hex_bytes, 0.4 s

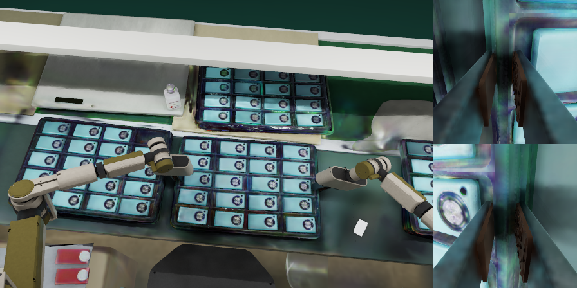R 394 1217 400, -39 92 6, 92 39 -7, 15. L -136 1215 436, 12 99 0, 99 -12 -8, 13. Camera 1261, 1 90 43, 100 -1 0

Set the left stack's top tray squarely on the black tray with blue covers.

80E81C85A8008027D3E077F67E58648008047CFEB2
